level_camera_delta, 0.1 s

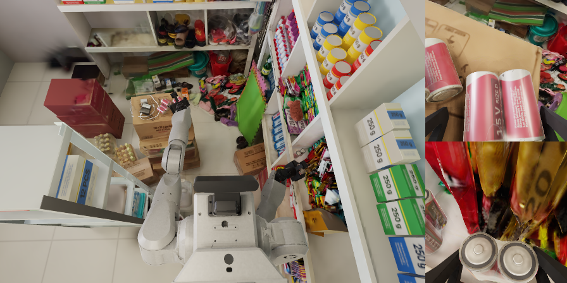R 552 1275 369, 81 48 33, 38 -1 -93, 66. L -232 1345 876, -29 65 70, 87 -13 48, 88. Camera 1358, 1 92 39, 100 -1 0

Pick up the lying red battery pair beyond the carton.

R501505501500499500488 L505501500500501500498
